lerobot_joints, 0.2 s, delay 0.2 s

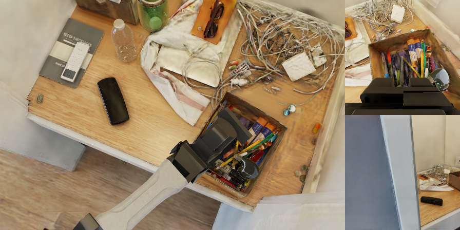R joints -22 142 125 -36 1 3, 551 -219 77, 56 -24 -79, -42 -91 -2, 7. Camera 360 -186 1007, 23 11 -97, 45 -89 0
{"j1.pos": -21.6, "j2.pos": 142.0, "j3.pos": 125.0, "j4.pos": -35.7, "j5.pos": 1.2, "j6.pos": 3.0, "grip.pos": 10}

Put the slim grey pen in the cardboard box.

{"j1.pos": -21.6, "j2.pos": 139.6, "j3.pos": 121.4, "j4.pos": -32.7, "j5.pos": 1.4, "j6.pos": 2.9, "grip.pos": 0}
